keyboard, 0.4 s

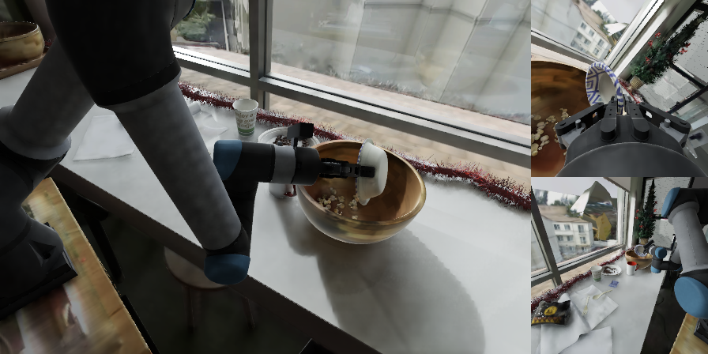R 208 379 441, 98 16 9, 17 -62 -77, 11. Camera 587, 1 67 74, 100 -2 0

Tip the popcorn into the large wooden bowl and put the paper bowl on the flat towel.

-
